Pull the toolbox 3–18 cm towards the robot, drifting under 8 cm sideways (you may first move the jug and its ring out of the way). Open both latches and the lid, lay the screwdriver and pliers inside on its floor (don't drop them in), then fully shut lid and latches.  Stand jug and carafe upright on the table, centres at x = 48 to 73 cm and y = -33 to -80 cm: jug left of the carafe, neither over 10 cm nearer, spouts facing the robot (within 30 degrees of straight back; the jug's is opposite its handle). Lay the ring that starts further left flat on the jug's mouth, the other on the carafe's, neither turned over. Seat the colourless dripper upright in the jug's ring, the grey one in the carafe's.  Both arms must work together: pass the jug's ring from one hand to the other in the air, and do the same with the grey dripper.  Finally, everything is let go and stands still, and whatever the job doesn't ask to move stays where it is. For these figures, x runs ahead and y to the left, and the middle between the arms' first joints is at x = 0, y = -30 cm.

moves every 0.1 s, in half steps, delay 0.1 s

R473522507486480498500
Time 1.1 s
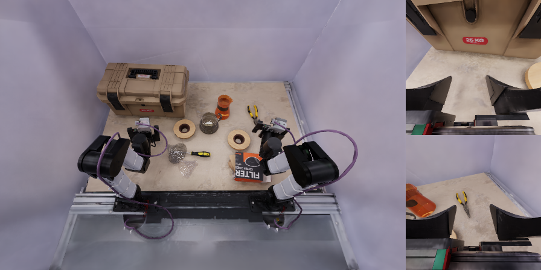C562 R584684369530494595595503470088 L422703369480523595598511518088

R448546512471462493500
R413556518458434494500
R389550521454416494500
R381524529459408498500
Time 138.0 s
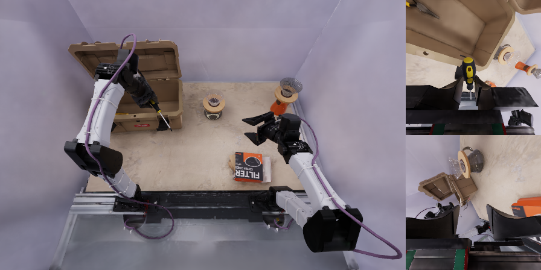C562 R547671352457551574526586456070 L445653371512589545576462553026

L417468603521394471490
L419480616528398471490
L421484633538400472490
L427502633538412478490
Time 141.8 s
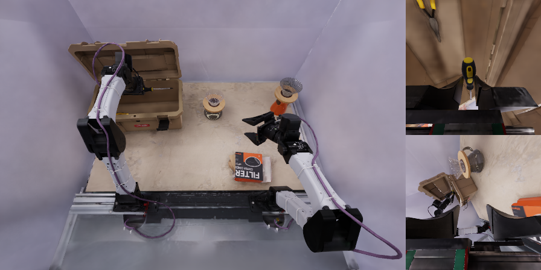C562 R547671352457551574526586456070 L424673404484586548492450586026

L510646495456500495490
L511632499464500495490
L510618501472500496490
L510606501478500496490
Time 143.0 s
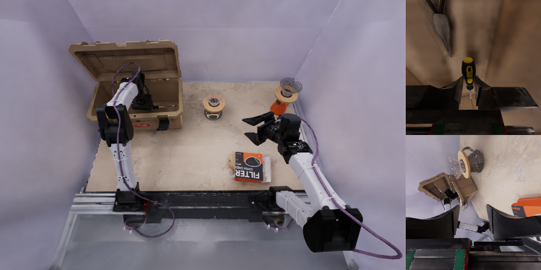C562 R547671352457551574526586456070 L425707404486596525491474596026

L508542488488502498490
L508542486488502498490
L508538488488502498490
L507524490492500498490
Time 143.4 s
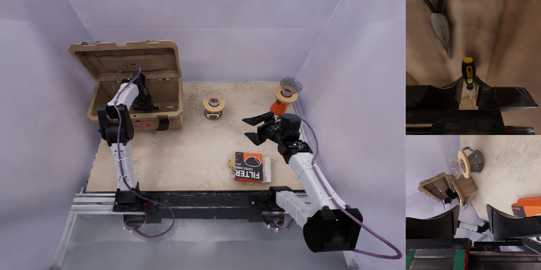C562 R547671352457551574526586456070 L425710403486596523491475596026

L507508492
L504496495
L504494495
L504494495
L504494495
L502496494
L502496494
L502496494
L502496494
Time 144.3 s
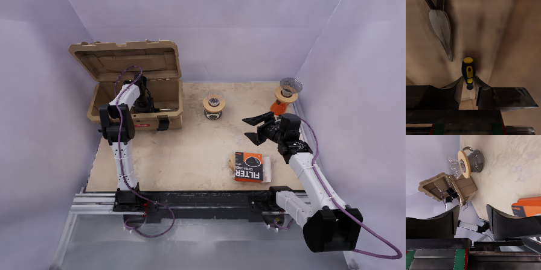C562 R547671352457551574526586456070 L425713403486597521491477597026

L501496496
L499496496
L499496498
L498496499
L500496500
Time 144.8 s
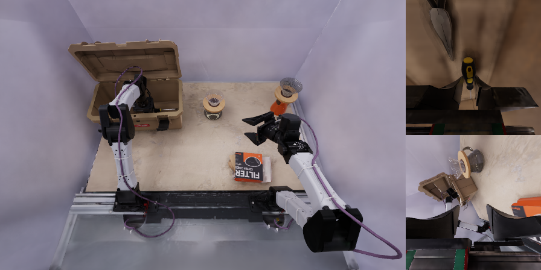C562 R547671352457551574526586456070 L426713402487597521490478597026

L499496502
L499496502
L499496502
L499496502500502500516
L499496502500502500516
L499496502500502500515
L498494508
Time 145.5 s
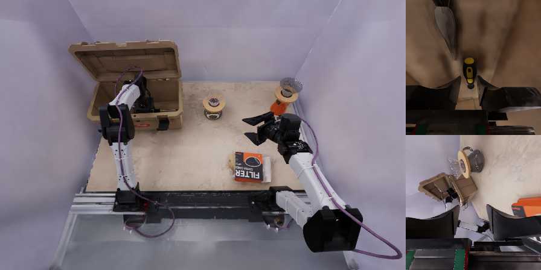C562 R547671352457551574526586456070 L426713401488597519490480598040

L497494511
L497494511
L497494511
L496472505501500502500
L496450501
L495422503503500503500
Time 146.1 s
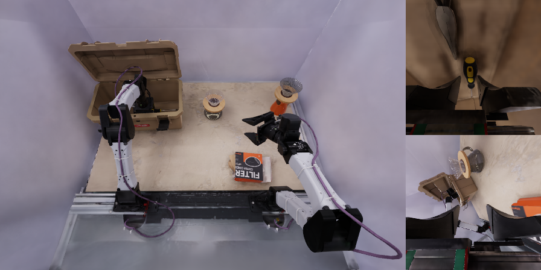C562 R547671352457551574526586456070 L426712401488597519490480597041

L496406501505500504500
L494378500518500503500
L493356504530500505500
L491334503542500506500
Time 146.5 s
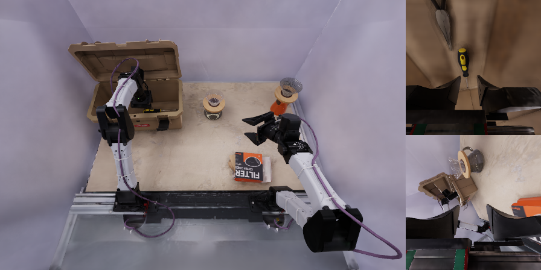C562 R547671352457551574526586456070 L426699404488596525491474596041

L488326507552500507500
L484338504557500506500
L482352505561500506500
L473368492560500503513
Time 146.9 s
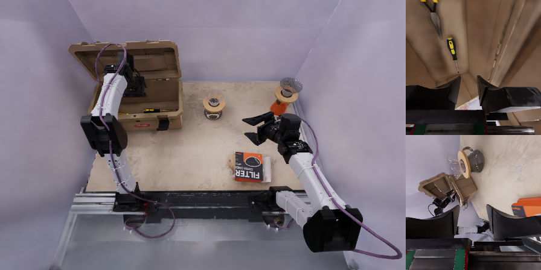C562 R547671352457551574526586456070 L426670403487586549491450586041

L467372478558502501513
L455370468559502499519
L447364467559500497511
L445364490561502499516
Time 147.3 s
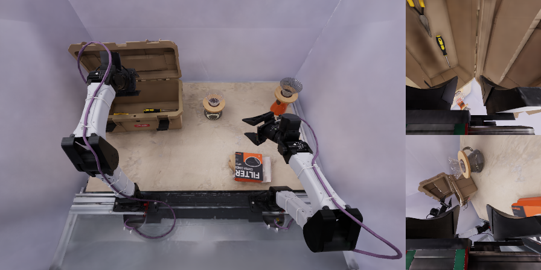C562 R547671352457551574526586456070 L423650396487570570491429570059

L449368510560504501509
L450380541555506504518
L449390560553506505513
L453404565546506506511
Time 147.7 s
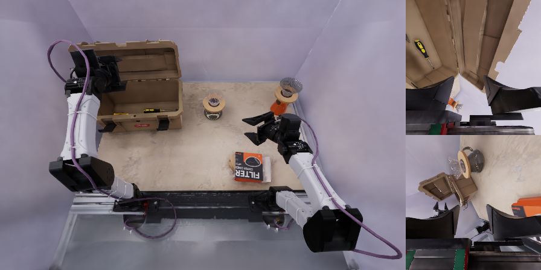C562 R547671352457551574526586456070 L415629394487549586491413548079

L457404566544504507500
L464426556534504506500
L469448547525502506500
L475470536517502505500
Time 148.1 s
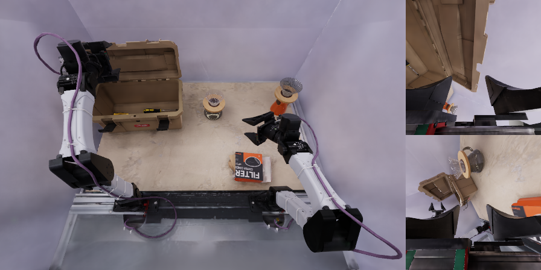C562 R547671352457551574526586456070 L411617400487534593492406534085

L479482529513500504500
L482488526511500503500
L482490526511500503500
L482492526509500505500
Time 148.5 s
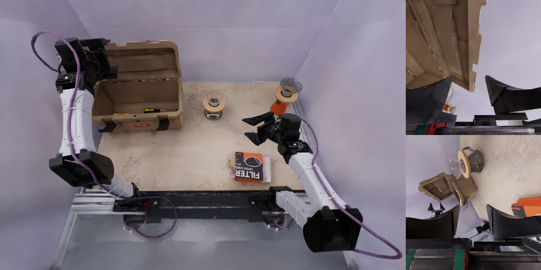C562 R547671352457551574526586456070 L410615401487532594493405531085

L482494526509500505500
L483496522507500504500
L489492516508500502500
L496488507506500502500
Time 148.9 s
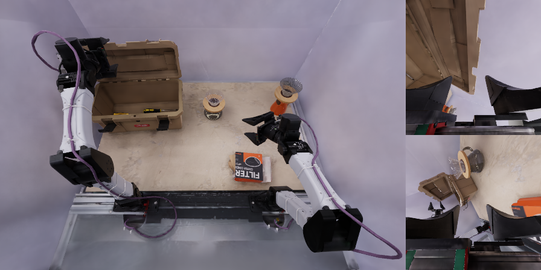C562 R547671352457551574526586456070 L408616404487530594493405530085

L499486502
L502492499
hold
hold
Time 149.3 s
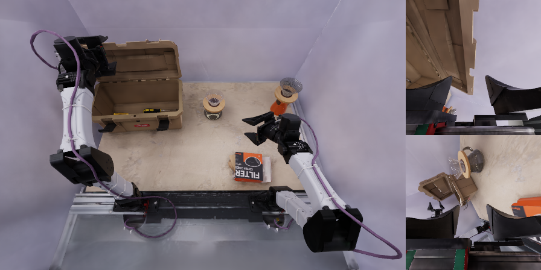C562 R547671352457551574526586456070 L408614405487527595494404527085

hold
L501504498
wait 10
L499506518
L495510536
L495514559
L494524575
L495530574
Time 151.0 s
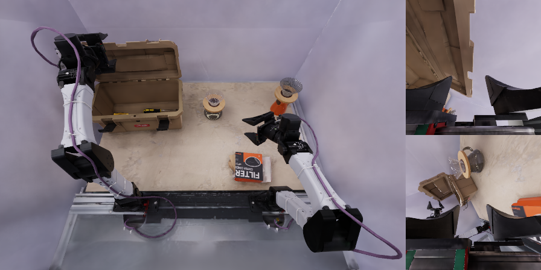C562 R547671352457551574526586456070 L407614409487527595494404526085

L497528566500500500500
L502524551
L504514541506500502500
L507512525510500501482
